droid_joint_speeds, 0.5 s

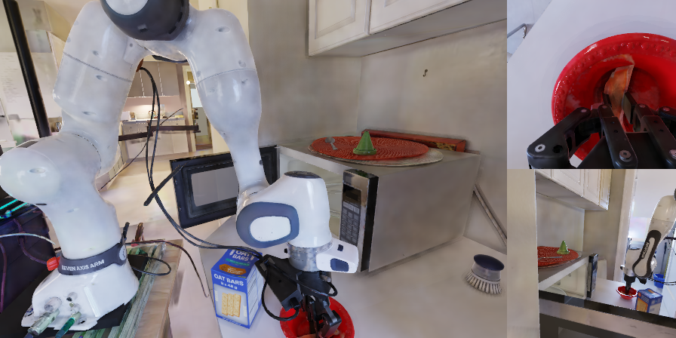R joints -3 28 -13 -140 -9 174 -16, 472 -154 18, 6 -14 -99, -21 97 -15, 21. Camera 301 -510 491, 13 95 -27, 99 -15 -4

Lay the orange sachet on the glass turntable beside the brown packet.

[0.08, -0.43, -0.12, -0.15, -0.06, -0.27, -0.03, 1.00]
